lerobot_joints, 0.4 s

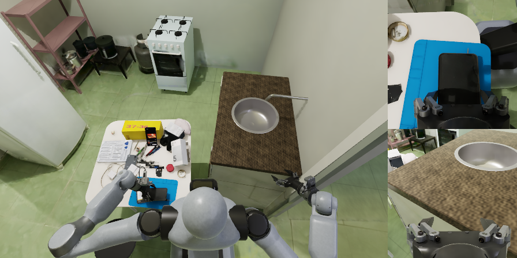R joints -132 50 110 122 51 -36 -55, 293 -451 229, 74 31 -60, 37 -93 -1, 90. L joints 148 -14 -97 -126 -13 16 64, 233 303 56, -1 -34 -94, -100 1 1, 81. Camera -145 16 1328, 57 2 -82, -1 -100 -3
{"right_j1.pos": -131.7, "right_j2.pos": 49.9, "right_j3.pos": 109.6, "right_j4.pos": 121.6, "right_j5.pos": 50.7, "right_j6.pos": -36.1, "right_j7.pos": -55.3, "right_grip.pos": 100, "left_j1.pos": 147.6, "left_j2.pos": -14.2, "left_j3.pos": -96.6, "left_j4.pos": -126.2, "left_j5.pos": -13.0, "left_j6.pos": 15.6, "left_j7.pos": 64.4, "left_grip.pos": 90}

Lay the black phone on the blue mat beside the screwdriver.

{"right_j1.pos": -131.7, "right_j2.pos": 49.9, "right_j3.pos": 109.6, "right_j4.pos": 121.6, "right_j5.pos": 50.7, "right_j6.pos": -36.1, "right_j7.pos": -55.3, "right_grip.pos": 100, "left_j1.pos": 146.9, "left_j2.pos": 2.0, "left_j3.pos": -94.7, "left_j4.pos": -119.9, "left_j5.pos": -17.5, "left_j6.pos": 17.6, "left_j7.pos": 60.1, "left_grip.pos": 44}
